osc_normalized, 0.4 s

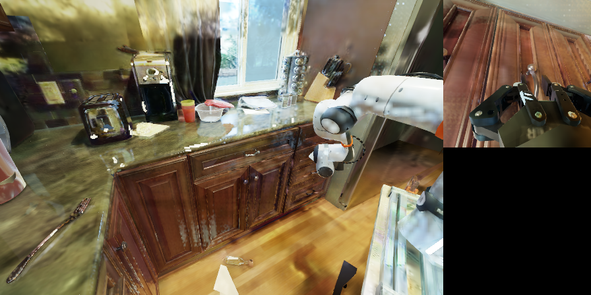R 408 -615 -283, 26 -95 -18, -28 11 -96, 32. Camera 205 602 336, 62 -62 -48, -72 -70 -3

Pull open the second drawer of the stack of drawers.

[0.001, 0.003, -0.007, -0.004, 0.007, 0.003, 1.00]
